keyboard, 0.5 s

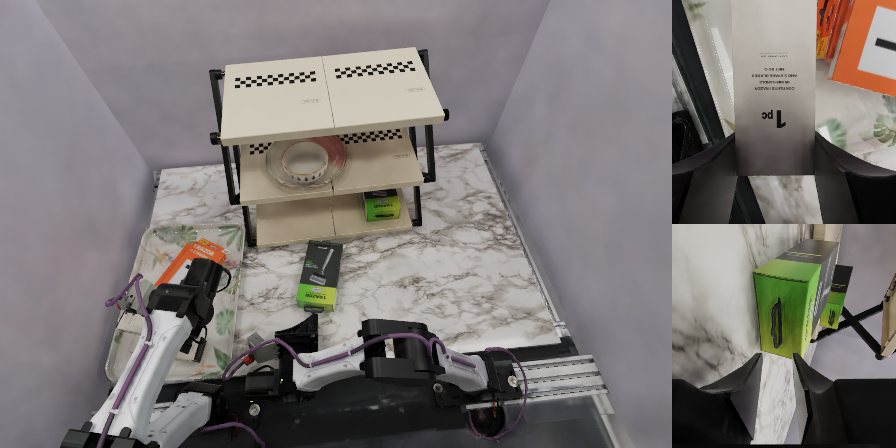R -80 915 316, -5 37 93, 3 -93 37, 24. L -365 829 271, -64 75 14, 20 -1 98, 56. Camera 962, -2 83 55, 100 2 0

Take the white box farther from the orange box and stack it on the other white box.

R> d1 f1 s1 x1 L> a2 f43 s1 q1 x10
